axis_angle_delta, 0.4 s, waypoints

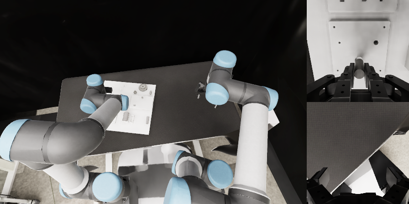R 323 -254 306, -2 0 -100, -68 -73 1, 85. L 446 304 74, -11 3 -99, -23 -97 -1, 15. Camera -118 43 1085, 51 -3 -86, -10 -99 -2

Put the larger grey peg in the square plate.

left position: -0.3 0.1 -0.2; rotation: -0.40 0.91 0.04 0.3; gripper: 0.0
